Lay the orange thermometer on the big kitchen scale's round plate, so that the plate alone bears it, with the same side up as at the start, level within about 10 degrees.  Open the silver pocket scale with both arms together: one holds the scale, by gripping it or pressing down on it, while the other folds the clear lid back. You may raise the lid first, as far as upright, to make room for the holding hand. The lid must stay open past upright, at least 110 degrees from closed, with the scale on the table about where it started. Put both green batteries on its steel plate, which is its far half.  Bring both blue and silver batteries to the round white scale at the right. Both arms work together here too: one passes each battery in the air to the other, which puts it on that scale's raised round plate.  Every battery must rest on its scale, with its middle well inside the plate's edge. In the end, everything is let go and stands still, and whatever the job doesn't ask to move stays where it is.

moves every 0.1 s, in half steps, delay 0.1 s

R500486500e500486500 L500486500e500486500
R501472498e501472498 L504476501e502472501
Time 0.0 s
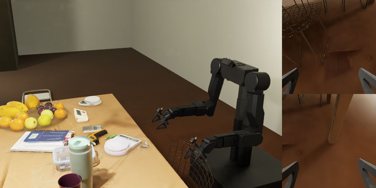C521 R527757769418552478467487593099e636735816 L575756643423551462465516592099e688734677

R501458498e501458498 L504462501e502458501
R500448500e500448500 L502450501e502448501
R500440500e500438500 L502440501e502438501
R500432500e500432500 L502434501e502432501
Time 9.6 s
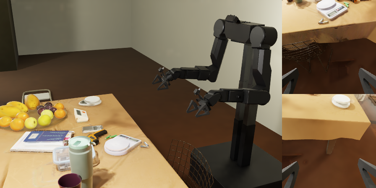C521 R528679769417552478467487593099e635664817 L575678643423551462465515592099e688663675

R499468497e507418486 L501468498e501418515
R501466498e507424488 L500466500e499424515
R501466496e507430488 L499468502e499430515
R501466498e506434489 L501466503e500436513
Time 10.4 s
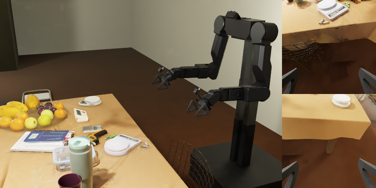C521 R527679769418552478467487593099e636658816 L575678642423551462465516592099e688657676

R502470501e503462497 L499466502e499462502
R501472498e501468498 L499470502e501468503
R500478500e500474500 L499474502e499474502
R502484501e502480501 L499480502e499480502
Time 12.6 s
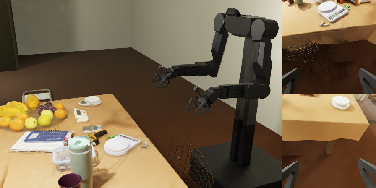C521 R526675769418553478467487594099e635654815 L573674642423551462465516592099e686653676

B520498500
B520497500
B520497500
B521497500
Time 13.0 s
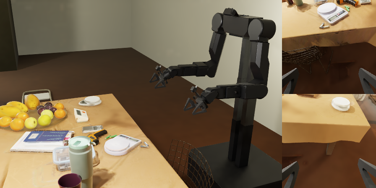C521 R522675767418553478467487594099e630654814 L569674641423551462465516592099e682653675

B521497500
B521497500
B521497500
B520498500
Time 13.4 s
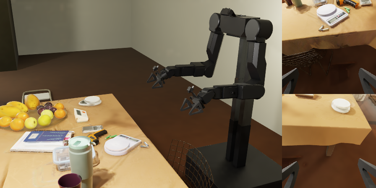C521 R517675766418553478467487594099e626654813 L564674640423551462465516592099e678653674

B520498500
B520498500
B520497500
B521497500
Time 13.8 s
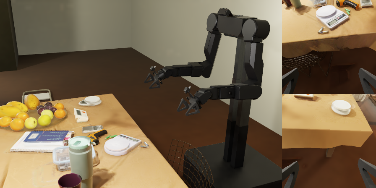C521 R512675765418552478467487594099e621654811 L559674638423551462465516592099e672653672

B521497500
B521497500
B521497500
B520497500
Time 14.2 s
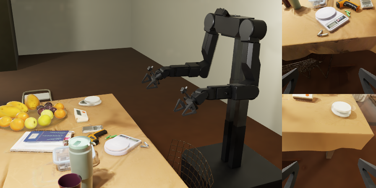C521 R507675763418552478467487594099e616654810 L554674637423551462465516592099e667653671

B520497500
B520497500
B520497500
B521497500
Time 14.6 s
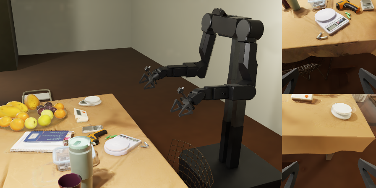C521 R502675762418552478467487594099e611654809 L549674636423551462465516592099e662653670

B521497500
B521498500
B521498500
B520498500
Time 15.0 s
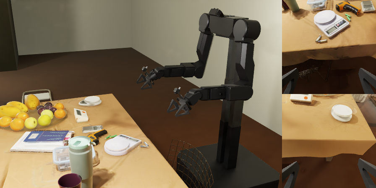C521 R498675761418552478467487594099e606654808 L545674635423551462465516592099e658653669

B520497500
B520497500
B520497500
B521497500
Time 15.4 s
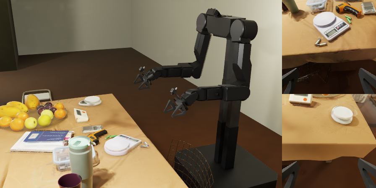C521 R492675760418552478467487594099e601654806 L540674633423551462465516592099e653653667

B521497500
B521497500
B521497500
B520497500
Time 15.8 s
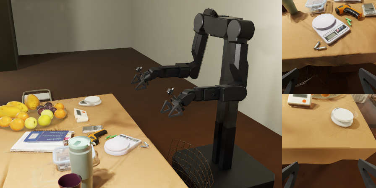C521 R487675758418552478467487594099e596654805 L535674632423551462465516592099e648653666

B520497500
B520497500
B520497500
B521498500
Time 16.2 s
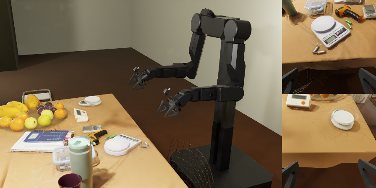C521 R483675757418552478467487594099e591654804 L530674631423551462465516592099e643653665

B521498500
B521498500
B521497500
B521497500
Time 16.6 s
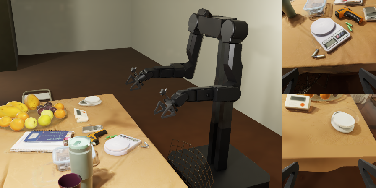C521 R478675756418552478467487594099e586654802 L525674629423551462465516592099e638653663

B520497500
B520497500
B520497500
B520497500
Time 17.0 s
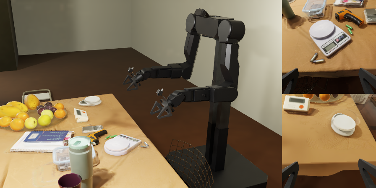C521 R473675755418552478467487594099e582654801 L521674628423551462465516592099e634653662

B521497500
B521497500
B521497500
B521497500
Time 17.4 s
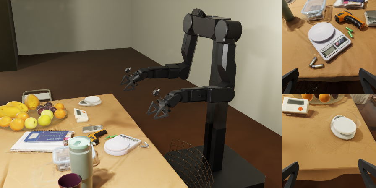C521 R468675753418552478467487594099e577654800 L515674627423551462465516592099e628653661

B520497500
B520497500
B520498500
B520498500
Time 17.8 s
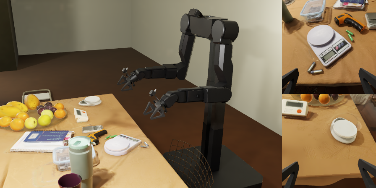C521 R463675752418552478467487594099e572654799 L510674626423551462465516592099e623653659

B521498500
B521497500
B521497500
B521497500
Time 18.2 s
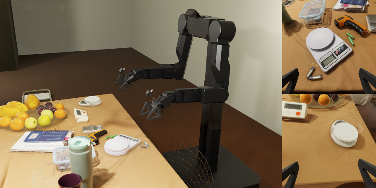C521 R459675751418552478467487594099e567654797 L506674624423551462465516592099e619653658

B520497500
B520497500
B520497500
B520497500
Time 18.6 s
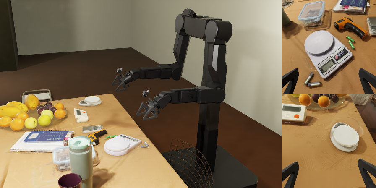C521 R453675749418552478467487594099e562654796 L500674623423551462465516592099e614653657

B521497500
B521497500
B521497500
B521497500
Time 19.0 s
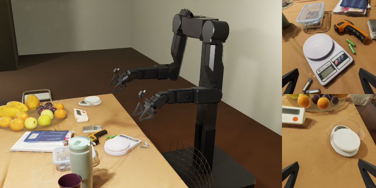C521 R448675748418552478467487594099e557654795 L496674622423551462465516592099e609653656

B520498500
B520498500
B520498500
B520497500
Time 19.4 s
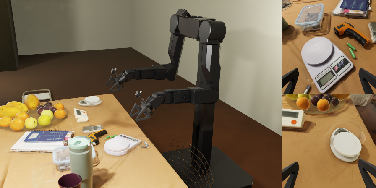C521 R444675747418552478467487594099e552654793 L491674620423551462465516592099e604653654

B521497500
B521497500
B521497500
B521497500
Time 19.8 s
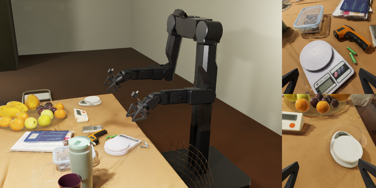C521 R439675745418552478467487594099e547654792 L486674619423551462465516592099e599653653

B520497500
B520497500
B520497500
B520497500
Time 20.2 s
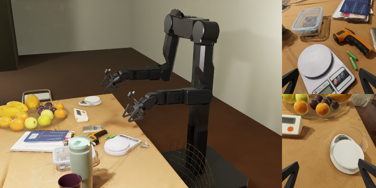C521 R434675744418552478467487594099e542654791 L481674618423551462465516592099e594653652

B521497500
B521497500
B521498500
B521498500
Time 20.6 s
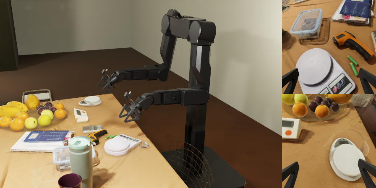C521 R429675743418552478467487594099e537654789 L476674616423551462465516592099e589653650

B520498500
B520497500
B520497500
B520497500
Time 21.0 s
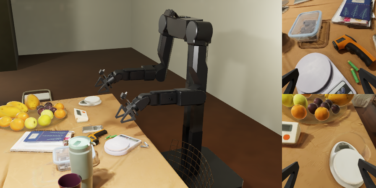C521 R424675742418552478467487594099e533654788 L471674615423551462465516592099e584653649

B521497500
B521497500
B521497500
B521497500
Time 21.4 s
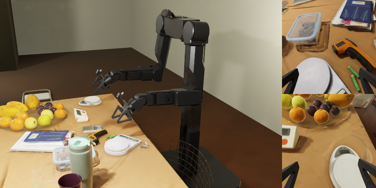C521 R419675740418552478467487594099e528654787 L466674614423551462465516592099e579653648

B520497500
B520497500
B520497500
B520497500
